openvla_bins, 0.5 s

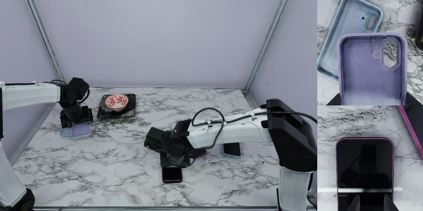R 58 217 687, 1 47 88, 100 -3 0, 29. L -350 81 788, -14 51 85, 94 -19 27, 74. Camera 645, 1 -76 -65

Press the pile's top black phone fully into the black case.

129 130 128 127 129 127 76 128 128 128 128 128 128 174
